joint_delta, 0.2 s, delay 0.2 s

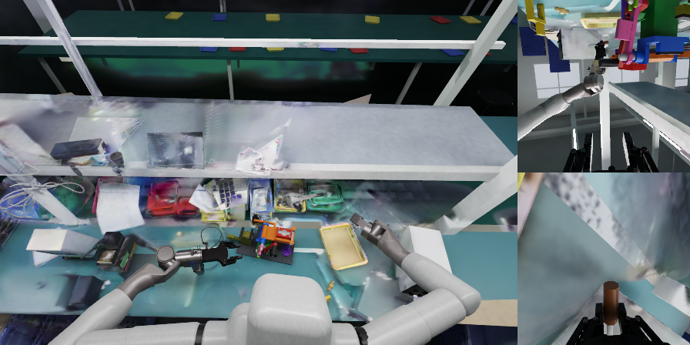R joints 97 68 -125 -91 45 63 0, 461 -552 93, 31 -56 -76, 56 -54 63, 17. L joints -106 94 129 -120 112 12 47, 304 136 272, 22 -96 -20, 97 22 0, 37. Camera -52 57 1192, 63 0 -77, 2 -100 1

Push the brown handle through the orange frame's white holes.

R480467427444347495386484 L500500500500500500500501
